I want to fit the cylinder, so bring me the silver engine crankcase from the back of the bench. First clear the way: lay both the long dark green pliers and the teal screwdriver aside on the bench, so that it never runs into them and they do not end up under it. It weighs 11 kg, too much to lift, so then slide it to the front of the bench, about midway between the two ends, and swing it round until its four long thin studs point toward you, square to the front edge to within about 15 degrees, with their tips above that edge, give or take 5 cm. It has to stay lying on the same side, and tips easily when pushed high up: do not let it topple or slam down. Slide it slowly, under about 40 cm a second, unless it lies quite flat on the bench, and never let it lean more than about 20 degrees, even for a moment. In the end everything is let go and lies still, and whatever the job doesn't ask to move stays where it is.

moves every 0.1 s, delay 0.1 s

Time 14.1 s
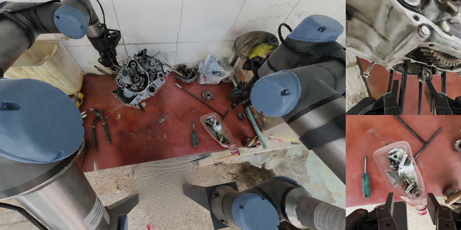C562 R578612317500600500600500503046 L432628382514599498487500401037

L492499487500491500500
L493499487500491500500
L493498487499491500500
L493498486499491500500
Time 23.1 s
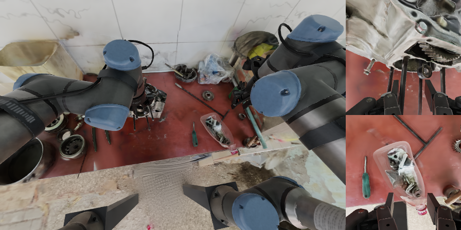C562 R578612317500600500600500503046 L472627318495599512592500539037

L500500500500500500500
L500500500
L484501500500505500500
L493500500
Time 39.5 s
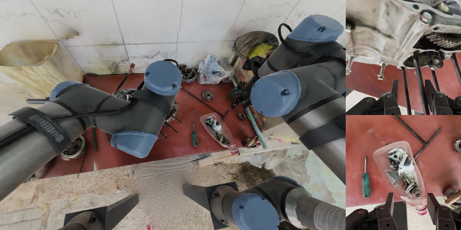C562 R578612317500600500600500503046 L494627303493599513587500549037

L495501491499504500500
L495500491499504500500
L495500491500504500500
L495500491500504500500
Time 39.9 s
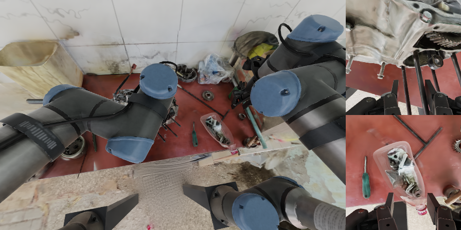C562 R578612317500600500600500503046 L492627300494599512590500544037

L495501491500504500500
L494501491499504500500
L494501491500504501500
L494500492500504501500
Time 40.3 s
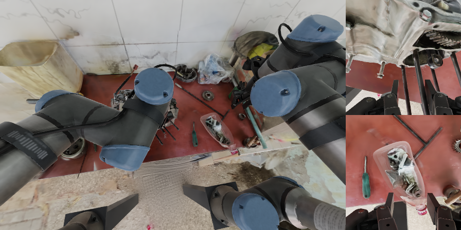C562 R578612317500600500600500503046 L491627297495599513592500540037

L494500492500504501500
L494501491499504500500
L494501491499504500500
L494501492499504500500
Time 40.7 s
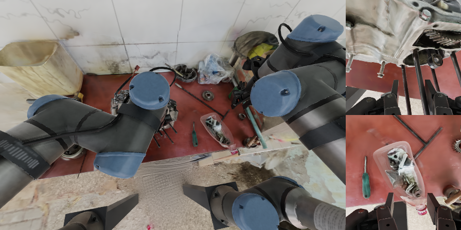C562 R578612317500600500600500503046 L489627295495599513594500535037

L494501492500504500500
L494501492500504500500
L493501491500504500500
L493500492499504500500
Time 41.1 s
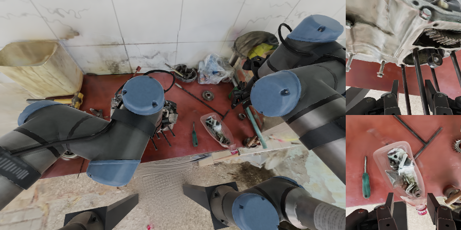C562 R578612317500600500600500503046 L487627292496599514595500530037

L493500492499503500500
L494500493500503501500
L494501493500504501500
L493501492500504501500
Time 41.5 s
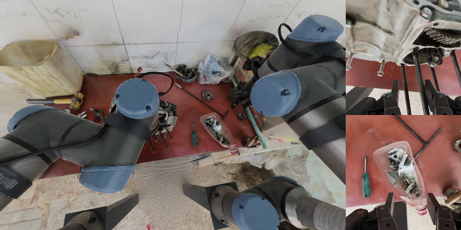C562 R578612317500600500600500503046 L485626290497599514597500526037

L493501492499504500500
L492501492499504500500
L493501493500504500500
L493501493500504500500
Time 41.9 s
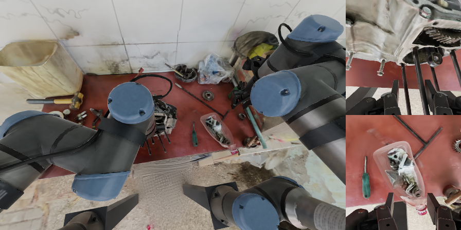C562 R578612317500600500600500503046 L484626288497599513598500522037

L493501493500504500500
L492500493499504501500
L492500492499504501500
L492500493500504501500
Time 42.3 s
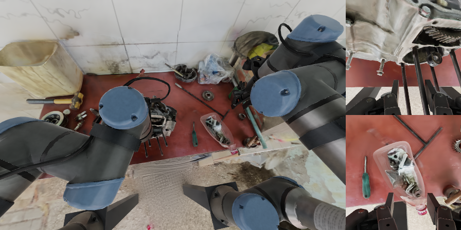C562 R578612317500600500600500503046 L481626285498599514599500516037

L492501493500504500500
L492501494500504500500
L492501493499503500500
L495501495
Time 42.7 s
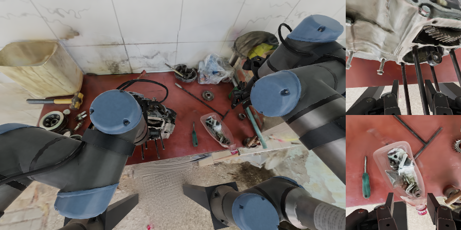C562 R578612317500600500600500503046 L479626283499599514599500511037

L497501497
hold
hold
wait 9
L502501500500500500521
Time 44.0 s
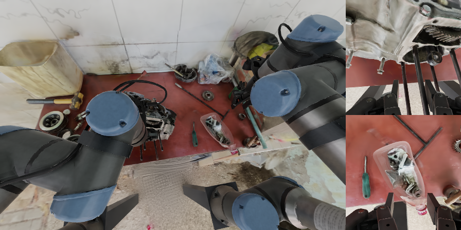C562 R578612317500600500600500503046 L478626282499599514599500510037

L504501501500500500521
L504488499500500500521
L503475498500500500509
L498459495
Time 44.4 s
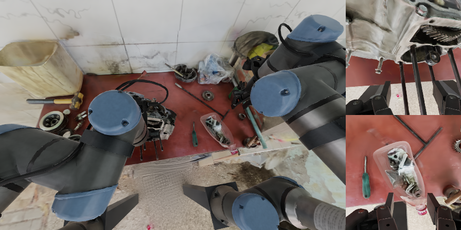C562 R578612317500600500600500503046 L479624282499599513599500510058

L496454495
L481454497
L469460500
L450468503
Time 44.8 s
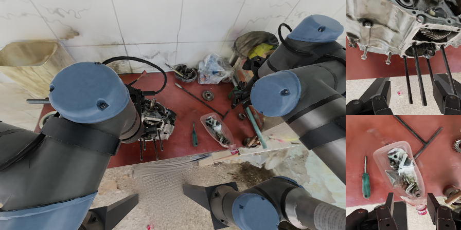C562 R578612317500600500600500503046 L475609281499599513599500510058

L443472505
L436476506
L436476506
L437477506
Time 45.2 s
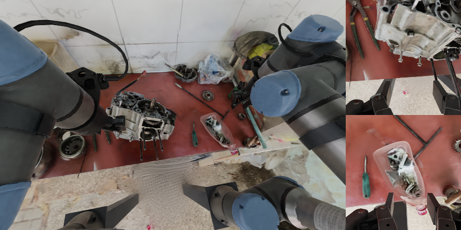C562 R578612317500600500600500503046 L458600282499599513599500510058

L437477507
L447480506
L454482505
L476490502
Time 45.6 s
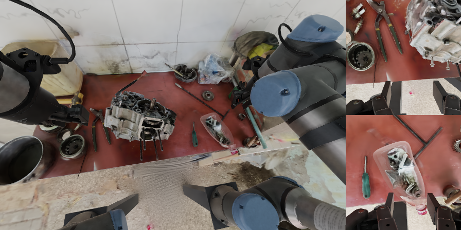C562 R578612317500600500600500503046 L435592284499599513599500510058

L489495501
hold
hold
hold
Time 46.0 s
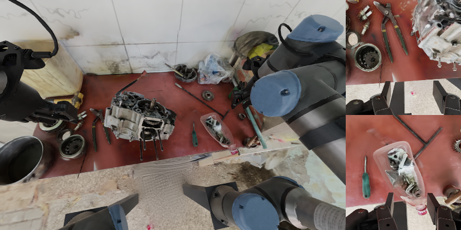C562 R578612317500600500600500503046 L429589285499599514599500510058

hold
hold
hold
hold
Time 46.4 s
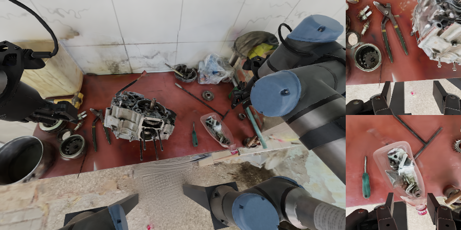C562 R578612317500600500600500503046 L429589285499599514599500510058

hold
hold
hold
hold
